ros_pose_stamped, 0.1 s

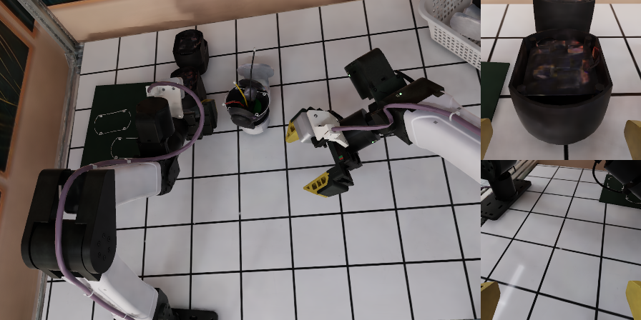R 280 49 144, -32 85 -42, 94 35 0, 89. L 445 312 50, 85 6 -53, 7 -100 0, 91. Camera -10 -20 877, 36 22 -91, 8 -98 -20
right_pose: {position: {x: 0.2802, y: 0.0489, z: 0.1439}, orientation: {x: -0.482, y: -0.691, z: -0.306, w: 0.444}}
right_gripper: {position: 0.0891}
left_pose: {position: {x: 0.4453, y: 0.3119, z: 0.0497}, orientation: {x: -0.874, y: -0.032, z: -0.485, w: 0.015}}
left_gripper: {position: 0.0911}

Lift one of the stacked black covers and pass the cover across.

right_pose: {position: {x: 0.2811, y: 0.0490, z: 0.1419}, orientation: {x: -0.482, y: -0.692, z: -0.307, w: 0.442}}
right_gripper: {position: 0.0896}
left_pose: {position: {x: 0.4594, y: 0.3123, z: 0.0534}, orientation: {x: -0.866, y: -0.021, z: -0.499, w: 0.015}}
left_gripper: {position: 0.0919}
